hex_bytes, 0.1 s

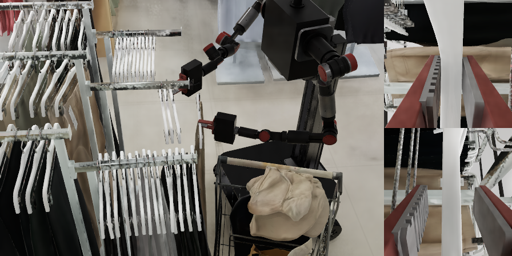R -80 1202 1632, -69 0 -72, 0 -100 1, 29. L 42 1414 1659, -95 0 31, 0 100 0, 13. Base. Head 0 32. Camera 2384, 0 66 75, 100 0 0

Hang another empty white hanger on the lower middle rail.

80080080080080080087F800800800800800800FFF800800800800800
